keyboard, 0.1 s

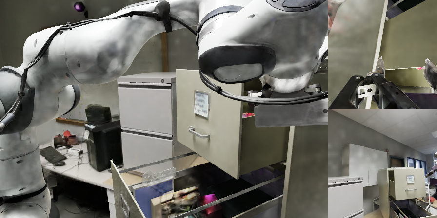R 283 142 521, 36 62 69, -92 13 37, 65. Camera 795, -1 23 97, 100 3 0

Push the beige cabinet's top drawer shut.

> a12 r1 s1 k1 j1 x1
